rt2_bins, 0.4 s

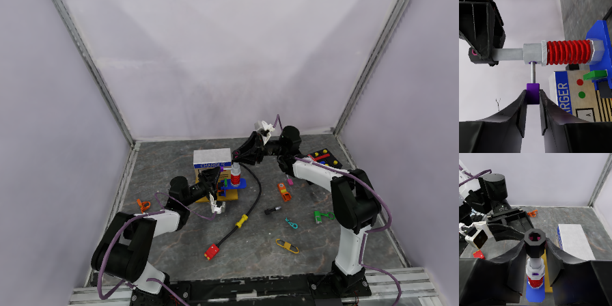R 394 23 280, -6 100 8, 100 6 0, 27. L 379 94 202, 50 -86 -4, -1 4 -100, 19. Camera -123 67 893, 65 -2 -76, -5 -100 -2

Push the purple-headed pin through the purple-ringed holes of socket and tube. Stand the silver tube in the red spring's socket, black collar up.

0 128 128 128 128 128 128 255 128 124 128 128 128 128 255
